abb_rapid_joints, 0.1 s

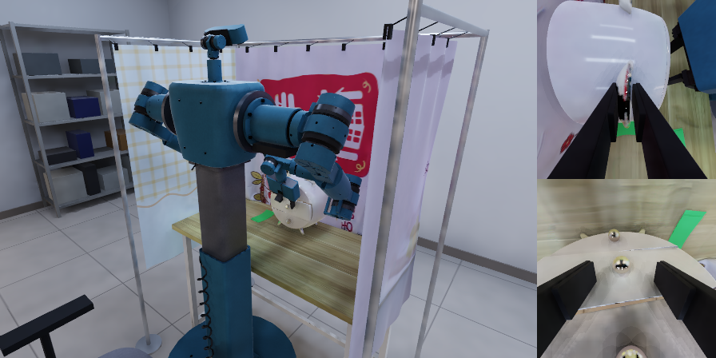R joints 145 -99 -4 99 28 -95 105, 383 1 153, 44 14 -88, 0 99 16, 60. L joints 34 94 -49 -87 -58 100 25, 464 73 266, 0 -53 -85, -100 -1 1, 12. Camera -692 -782 750, 72 60 -34, 64 -77 0
T_ROB_R: MoveAbsJ [144.6,-98.7,-4.0,99.1,27.6,-95.5,105.4], vmax, fine, tool0;
T_ROB_R: g_MoveTo 60.3;
T_ROB_L: MoveAbsJ [34.2,93.8,-49.0,-86.8,-57.8,100.1,25.1], vmax, fine, tool0;
T_ROB_L: g_MoveTo 12.0;

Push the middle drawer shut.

T_ROB_R: MoveAbsJ [147.0,-100.5,0.6,100.0,33.9,-99.6,103.8], vmax, fine, tool0;
T_ROB_R: g_MoveTo 44.1;
T_ROB_L: MoveAbsJ [34.2,93.8,-49.0,-86.8,-57.8,100.0,25.1], vmax, fine, tool0;
T_ROB_L: g_MoveTo 7.2;
